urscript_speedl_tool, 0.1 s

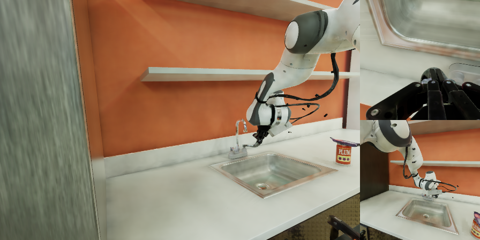R 458 278 1017, 4 85 53, -89 28 -37, 0. Camera 374, -1 12 99, 100 6 0

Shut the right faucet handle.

speedl(in_tool([-0.049, -0.031, 0.032, 0.00, 0.00, 0.00]), a=5)
rq_move(255)
